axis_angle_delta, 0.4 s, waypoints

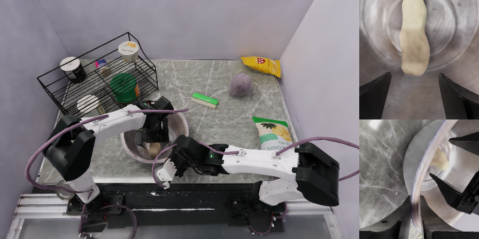R 168 12 101, 24 61 -76, 59 53 61, 15. L 230 95 67, 18 2 -98, 6 -100 -1, 74. Camera -123 8 861, 51 -2 -86, -1 -100 2

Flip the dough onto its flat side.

right position: 0.0 0.0 0.0; gripper: 0.7
left position: 0.5 -0.2 -3.6; rotation: -0.37 0.92 -0.14 3.0; gripper: 6.8
